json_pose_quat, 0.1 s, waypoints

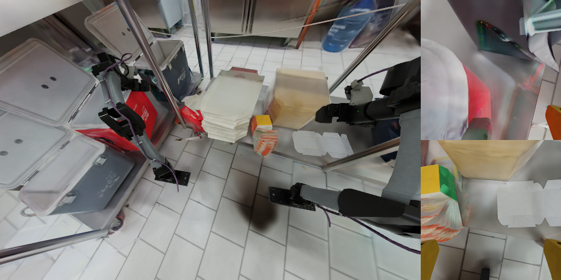R 278 -370 311, 48 1 -88, 1 -100 -1, 93. L 439 597 270, 59 15 -79, 14 -99 -8, 93. Camera -84 9 716, 45 17 -88, 18 -98 -10
{"right": {"position": [0.278, -0.370, 0.311], "rotation": [0.004, -0.968, -0.003, -0.250], "gripper": 0.093}, "left": {"position": [0.439, 0.597, 0.270], "rotation": [0.060, -0.945, -0.056, -0.318], "gripper": 0.093}}

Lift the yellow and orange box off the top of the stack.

{"left": {"position": [0.443, 0.558, 0.280], "rotation": [0.070, -0.940, -0.062, -0.329]}}
